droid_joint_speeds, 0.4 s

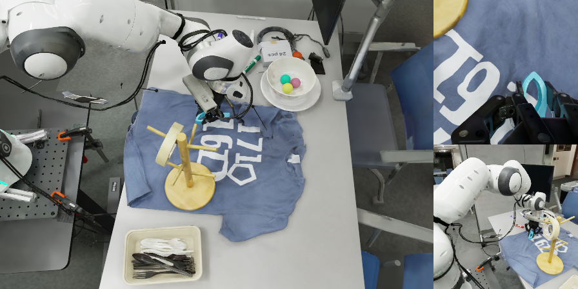R joints 14 56 2 -80 -4 113 -12, 596 154 52, -36 -13 -93, -49 87 6, 33. Camera 597 -419 997, 4 44 -90, 100 -7 1

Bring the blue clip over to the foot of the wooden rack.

[-0.17, -0.40, 0.07, -0.39, 0.29, -0.18, 0.08, 1.00]
